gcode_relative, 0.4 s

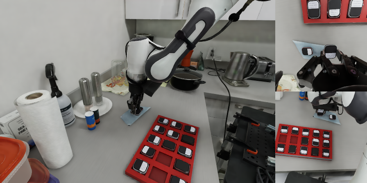R 604 231 80, 4 -2 -100, -22 97 -2, 41. Camera 248 645 483, 56 -67 -48, -76 -65 2

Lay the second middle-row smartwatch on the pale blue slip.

G91 G1 X22.1 Y-9.0 Z-19.2 A0.0 B0.2 C0.1 S0.9
